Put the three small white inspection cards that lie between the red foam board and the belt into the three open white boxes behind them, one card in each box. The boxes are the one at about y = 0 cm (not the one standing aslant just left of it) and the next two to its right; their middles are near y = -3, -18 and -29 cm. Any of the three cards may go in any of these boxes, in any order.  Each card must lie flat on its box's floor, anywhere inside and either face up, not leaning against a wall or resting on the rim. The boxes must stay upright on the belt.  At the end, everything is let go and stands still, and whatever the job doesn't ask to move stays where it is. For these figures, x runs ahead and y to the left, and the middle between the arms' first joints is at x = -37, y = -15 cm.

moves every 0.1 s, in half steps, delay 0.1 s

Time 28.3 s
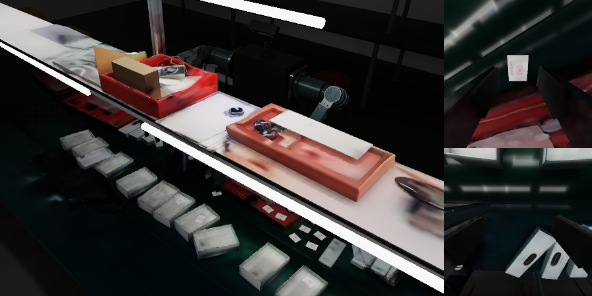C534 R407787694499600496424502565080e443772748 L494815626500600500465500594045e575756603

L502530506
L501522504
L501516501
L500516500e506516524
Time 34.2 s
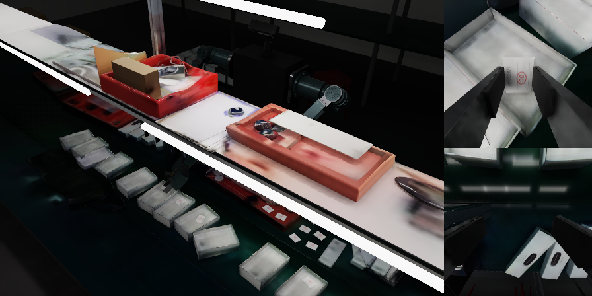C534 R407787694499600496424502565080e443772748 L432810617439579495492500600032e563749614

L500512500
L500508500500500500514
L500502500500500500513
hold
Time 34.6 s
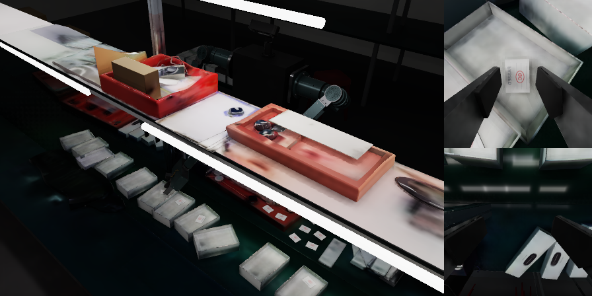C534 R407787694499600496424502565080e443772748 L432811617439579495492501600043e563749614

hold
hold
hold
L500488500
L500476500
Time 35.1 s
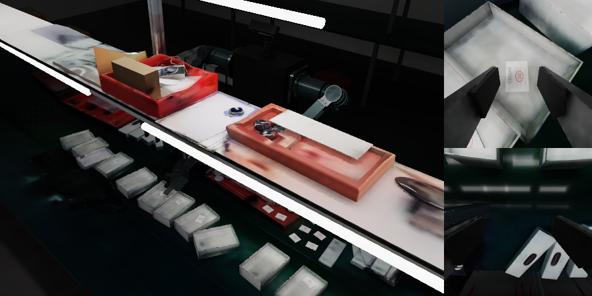C534 R407787694499600496424502565080e443772748 L432811617439579495492500600045e563749614

L500476500
L501474501500500500525
L506474500500500500525
L507476499500500500506
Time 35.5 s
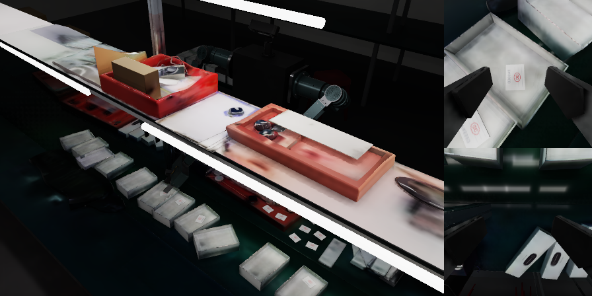C534 R407787694499600496424502565080e443772748 L433806618439579495492500600067e563749613

L503488500
Le502506509
Le502506509
hold
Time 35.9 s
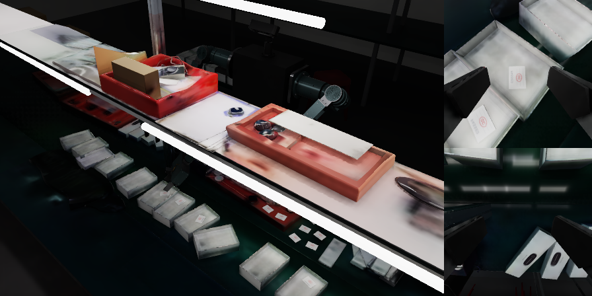C534 R407787694499600496424502565080e443772748 L433803617439579495492501600070e564749612

hold
hold
L506496500500498500500e503502500
L518488503502492496500e504506499
L532476506502484490500e503506500
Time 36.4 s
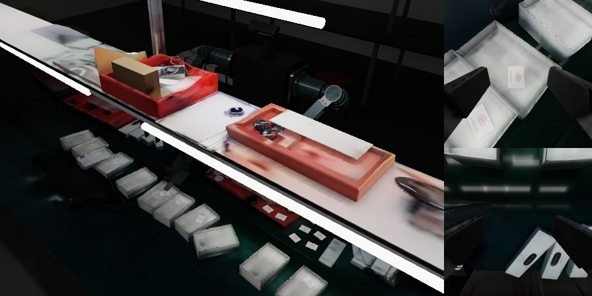C534 R407787694499600496424502565080e443772748 L434802618439579494490500600070e564750613

L546468504504478489500e506506500
L555462502504474489500e509510498
L561460500502472490500e509508498
L558460499501474492500e509508498
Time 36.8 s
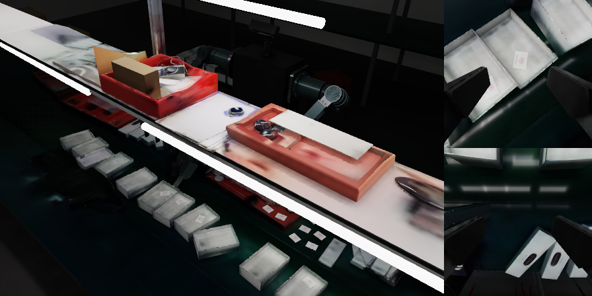C534 R407787694499600496424502565080e443772748 L445795618449585486472499596070e565751612

L545466500500480494500e504506499
L528480499500488497500e504504499
L510492499e501502499
hold
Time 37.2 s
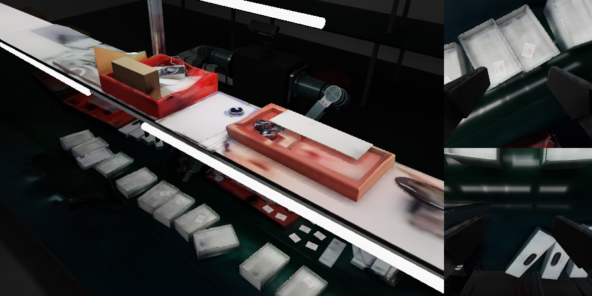C534 R407787694499600496424502565080e443772748 L454790618454586480460501592070e566752612

hold
hold
hold
hold
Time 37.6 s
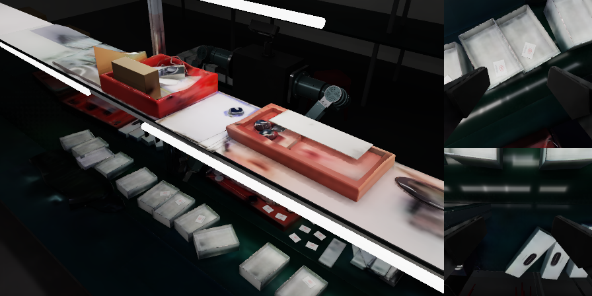C534 R407787694499600496424502565080e443772748 L454790618454586479460501592070e566752612

hold
hold
hold
hold
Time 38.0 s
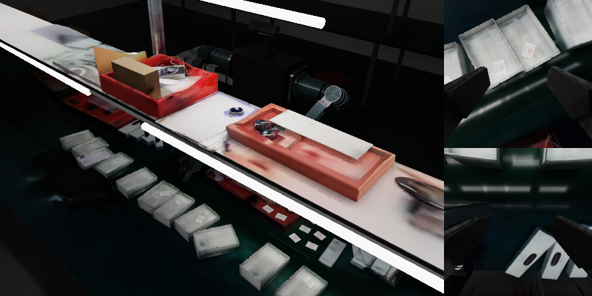C534 R407787694499600496424502565080e443772748 L454790618454586479460501592070e566752612

hold
hold
hold
hold
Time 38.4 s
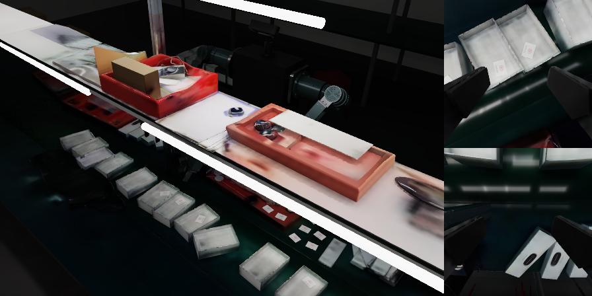C534 R407787694499600496424502565080e443772748 L454790618454586479460501592070e566752612

done
